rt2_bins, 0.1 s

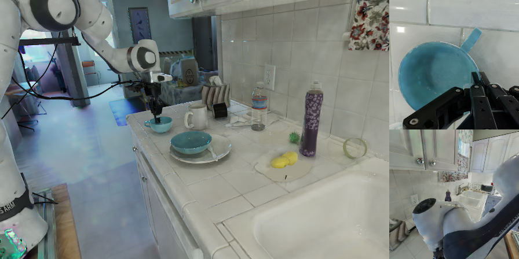R 553 282 40, -7 -16 -98, 4 99 -17, 4. Camera 185 -698 411, 46 80 -39, 85 -52 -8

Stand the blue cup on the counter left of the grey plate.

0 128 128 128 128 128 128 248
